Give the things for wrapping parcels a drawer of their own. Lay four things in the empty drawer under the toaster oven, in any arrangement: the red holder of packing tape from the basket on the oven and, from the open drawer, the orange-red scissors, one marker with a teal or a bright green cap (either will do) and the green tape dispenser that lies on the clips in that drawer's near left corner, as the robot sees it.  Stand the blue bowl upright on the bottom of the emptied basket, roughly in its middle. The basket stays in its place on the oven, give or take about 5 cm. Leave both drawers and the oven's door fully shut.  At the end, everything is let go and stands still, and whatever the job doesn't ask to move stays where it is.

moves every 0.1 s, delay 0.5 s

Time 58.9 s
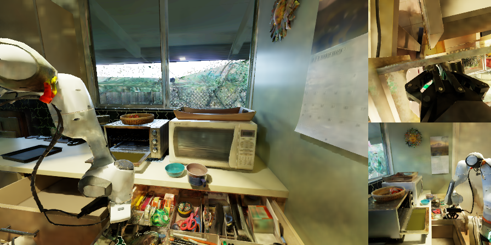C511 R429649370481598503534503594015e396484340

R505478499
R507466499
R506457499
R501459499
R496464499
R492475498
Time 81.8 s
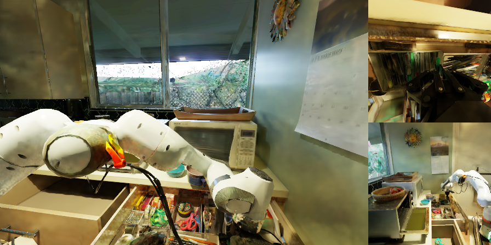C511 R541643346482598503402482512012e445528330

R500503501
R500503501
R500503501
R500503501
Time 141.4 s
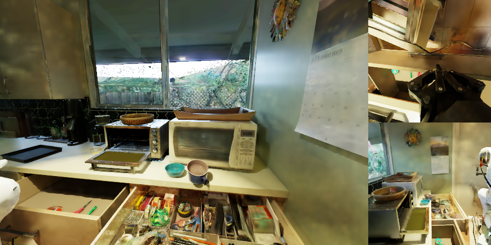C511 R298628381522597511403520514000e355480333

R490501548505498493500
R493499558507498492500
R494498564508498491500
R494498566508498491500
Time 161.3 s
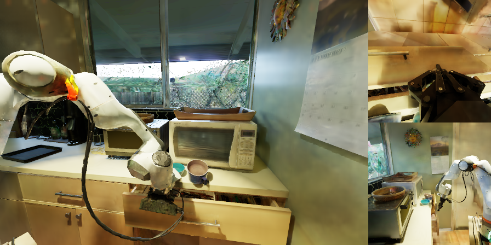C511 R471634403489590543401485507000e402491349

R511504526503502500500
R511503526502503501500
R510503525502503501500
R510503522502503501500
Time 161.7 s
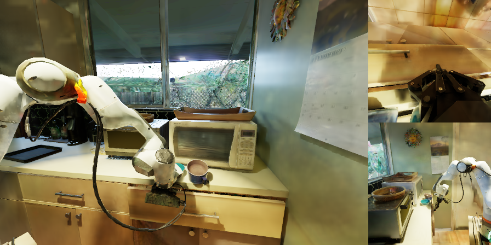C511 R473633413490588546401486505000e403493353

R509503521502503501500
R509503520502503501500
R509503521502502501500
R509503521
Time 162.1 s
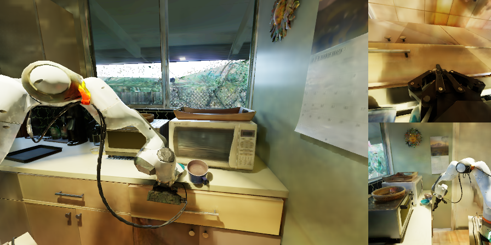C511 R474634416490588546401486505000e404495354

R508502521
R508502521
R508501521502502501500
R508501521502502501500
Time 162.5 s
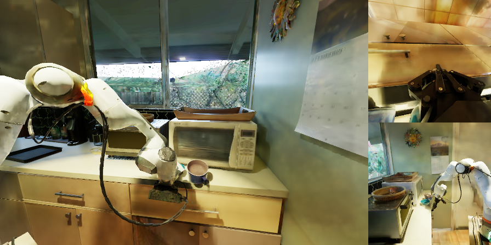C511 R475634418490588546401486505000e404495355

R508501521
R508501521
R508501521
R508501521
R506498508
R504494495
R503490482502503501500
R501486469502504501500
R503478463502509504538
R505470463502514506538
R509464472502519509534
R511462481502522511525
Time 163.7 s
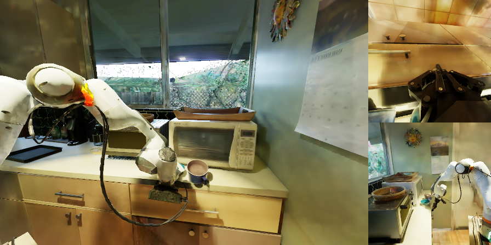C511 R475634417490588546401486506000e404495354

R512463488502524512515
R513465491502525513506
R514467491501525513500
R515468490501526513500
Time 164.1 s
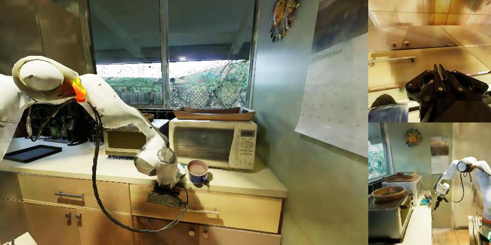C511 R478629407493588547403483517022e403491349

R517468491501526513500
R519468492501526513500
R521468494501526513500
R523469495501525512500
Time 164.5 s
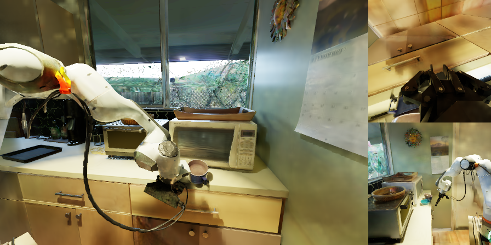C511 R482619404495586550412472539037e401487343

R525470497501525512500
R526471498501525512500
R527473499501526513500
R529474500501526513500
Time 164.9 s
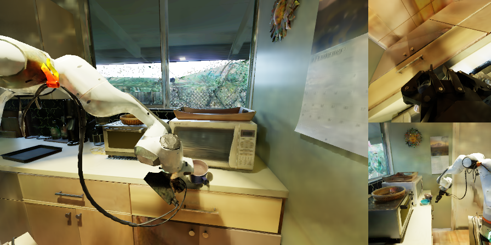C511 R487611402497586551429463559037e399485340

R531477502500526513500
R533479504500526513500
R535482506500525513500
R537485507500525512500
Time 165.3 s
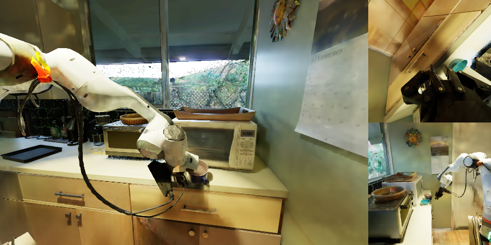C511 R494603401501585552450455574037e398484337

R537490508499524512500
R535494508499522511500
R532496507498518510500
R524500505498512507500
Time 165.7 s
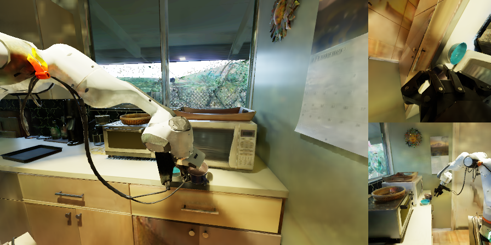C511 R501595402504585553476450583037e399484337

R520504507498509505500
R516506508499507504500
R514508509499505503500
R513508510499505503500
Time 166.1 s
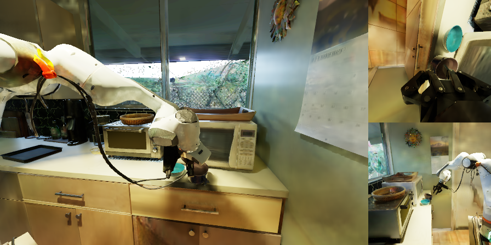C511 R509591404506585552499448585037e401486339

R512507512500504503500
R512507513500504503500
R511506513500504503500
R510506511500504502500
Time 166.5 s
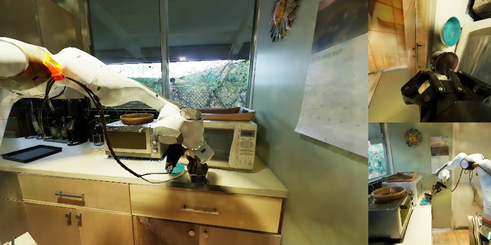C511 R512591405507586551507449586037e403488342

R508505509500503502500
R507504507
R507503506
R506503506
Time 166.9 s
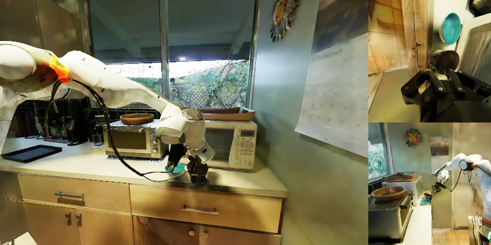C511 R514592407507586550510450586037e404489344

R506503506
R505504505
R504503503
R503502500
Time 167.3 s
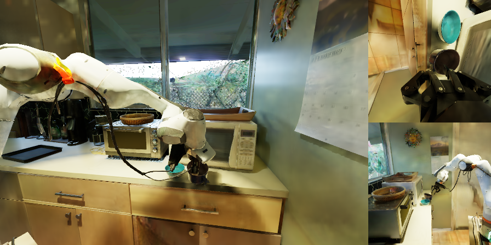C511 R515592408507587549511450586037e405490345

R502500499
hold
R499498500
R498498501
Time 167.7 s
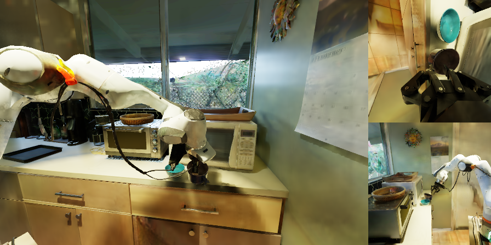C511 R516593409507587549512450586037e405491345

R498499501
R498499501
hold
hold
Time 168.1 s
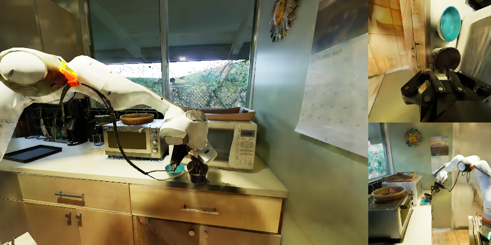C511 R517593409507587549513450586037e406491346

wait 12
R498503500496501501494
R497506501491503502494
R498506501490503502500
R499508501487504502500
R502508501486505502500
R504510500483506502500
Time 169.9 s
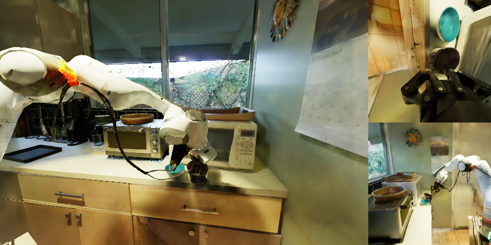C511 R516593409507587550513450586036e406491346

R507509500486505501500
R508511501486505502500
R509512500486505502500
R510512499486505502500
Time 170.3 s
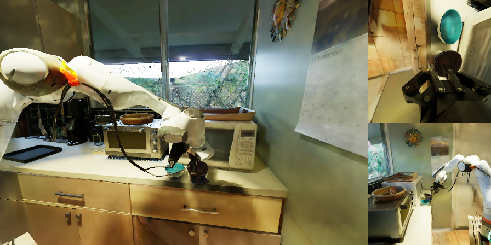C511 R513594410506591542516458589031e405491347

R511513500488504501500
R511513501490503500500
R511512500492503500500
R510512500493502500500
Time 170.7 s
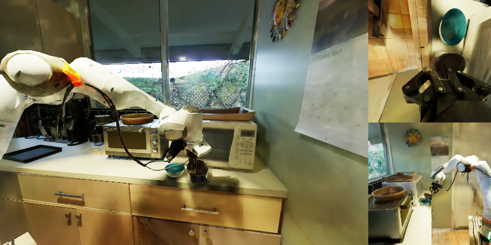C511 R512596411505595532520468592031e404492350

R510512500494502500500
R510510500495502499500
R510511500495501499500
R510511501495501499500
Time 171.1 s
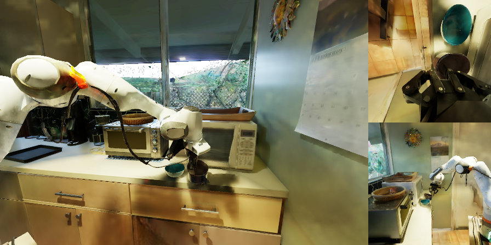C511 R512599411504597525523474594031e405494353

R510510502496501499500
R511512502496501499500
R511513503496501499500
R511511503497501499500
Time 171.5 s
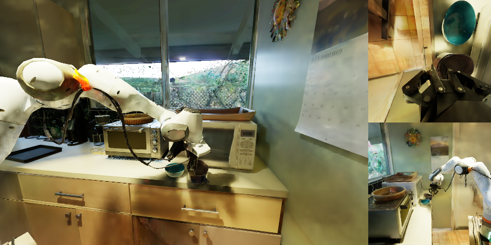C511 R512601411504597524524476594031e405495354

R510509504497501498500
R510506504497501498500
R510505504498502498500
R510505504498502498500
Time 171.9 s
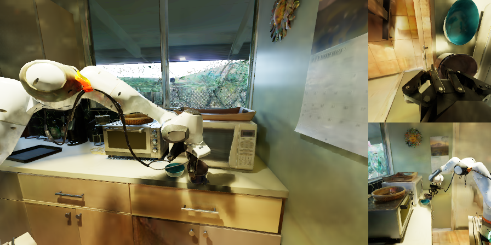C511 R512603411503597523523477594031e406496355

R511505503498502498500
R510505503
R508504502
R505502501
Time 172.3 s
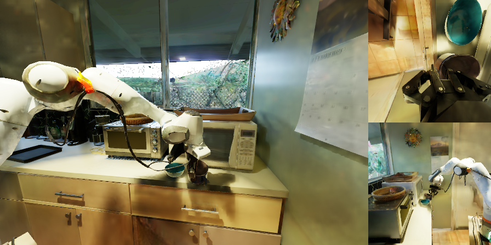C511 R512604411503597522524477595031e406497356

R502500499
R501498498
R500498497
R499498497
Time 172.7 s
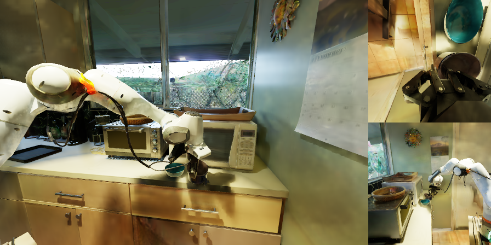C511 R514605412505598522525478594031e407498357

R499498497
R498499498
R498499498
R498499499
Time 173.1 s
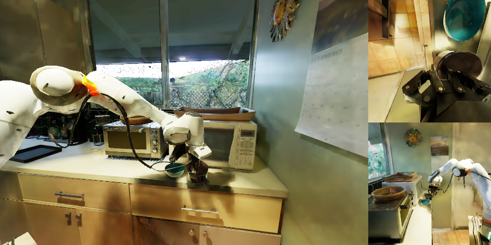C511 R515606413506598521525479595031e407499358

R498499499
R498499499
R497499499
R497499500
R497499500
R497499500
R497499499
R497500499
R498500500
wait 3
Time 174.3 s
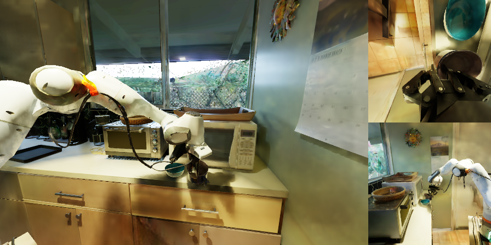C511 R515605412506598521525479594031e407499357

hold
hold
hold
hold
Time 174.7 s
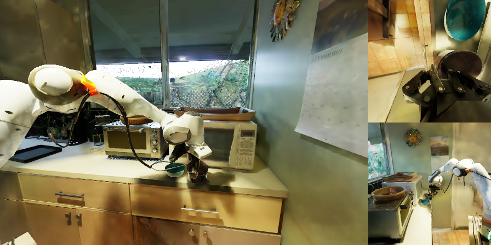C511 R515605412505598521525479594031e407499357

R500500500500499500468
R500500500500499500468
R500500500500499500471
R500500500500500500482
R500501500500500500487
R500501500500500500487
R500501500500500500487
hold
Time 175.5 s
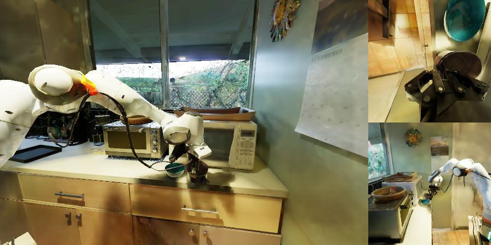C511 R515605412505598521525479595013e407499357

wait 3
R499498498496499502490
R499496496493499503490
R498494494489499504490
R500493494487500505490
R502494494485500505490
R505496495483500505490
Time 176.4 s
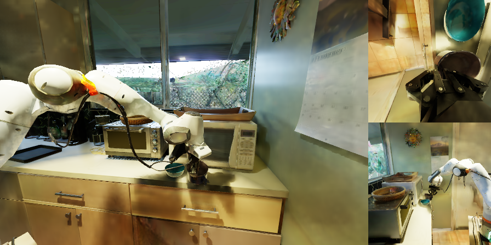C511 R514605412505598520524479595012e407499357

R508499497486501503490
R509502499488502501490
R509504500491502500490
R509505499492502500490
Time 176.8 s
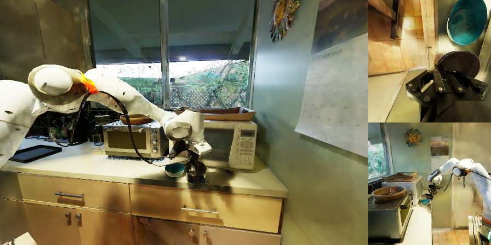C511 R511602409498600509521491597012e408499358

R508506498493502499490
R508507498494502499490
R507507498495502499490
R507508498495503499490
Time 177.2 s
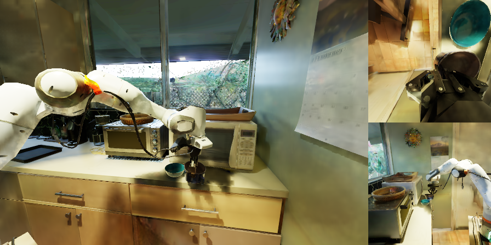C511 R511600409496600502520499598011e409501359

R506508499496502499490
R505508500497502499490
R503508500497501499490
R502509499
